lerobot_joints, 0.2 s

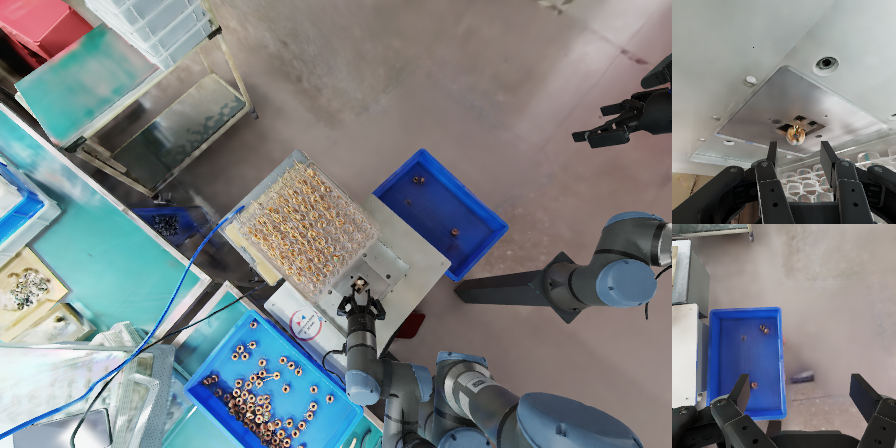R joints -71 -55 -112 -77 81 15, 376 -348 438, 45 -1 -89, 1 -100 2, 88. L joints -48 -96 -158 -14 46 -95, 406 225 60, 49 -50 -71, 71 70 0, 41. Camera 449 301 1020, 17 -16 -97, -64 -77 1
{"right_j1.pos": -71.4, "right_j2.pos": -54.8, "right_j3.pos": -112.3, "right_j4.pos": -77.4, "right_j5.pos": 81.0, "right_j6.pos": 14.8, "right_grip.pos": 100, "left_j1.pos": -47.9, "left_j2.pos": -95.5, "left_j3.pos": -158.4, "left_j4.pos": -13.9, "left_j5.pos": 45.6, "left_j6.pos": -94.5, "left_grip.pos": 46}

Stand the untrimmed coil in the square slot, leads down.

{"right_j1.pos": -71.4, "right_j2.pos": -54.8, "right_j3.pos": -112.3, "right_j4.pos": -77.4, "right_j5.pos": 81.0, "right_j6.pos": 14.8, "right_grip.pos": 100, "left_j1.pos": -42.6, "left_j2.pos": -80.6, "left_j3.pos": -158.3, "left_j4.pos": -34.2, "left_j5.pos": 45.7, "left_j6.pos": -87.0, "left_grip.pos": 51}
